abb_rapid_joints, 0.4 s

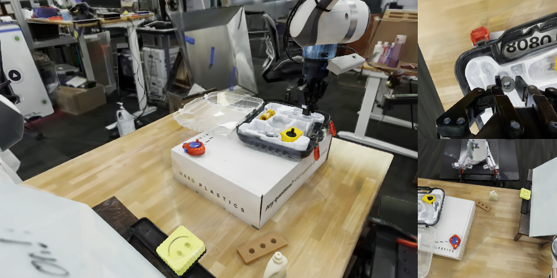R joints -17 19 -25 -122 12 138 -31, 431 -377 184, 0 1 -100, 33 94 1, 23. Camera 276 455 538, 47 -73 -50, -85 -53 -3
MoveAbsJ [-16.9,18.7,-24.7,-122.0,12.3,138.2,-30.6], vmax, fine, tool0;
g_MoveTo 23.5;

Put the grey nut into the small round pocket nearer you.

MoveAbsJ [-16.9,19.3,-24.7,-121.2,12.3,138.0,-30.5], vmax, fine, tool0;
g_MoveTo 0.0;
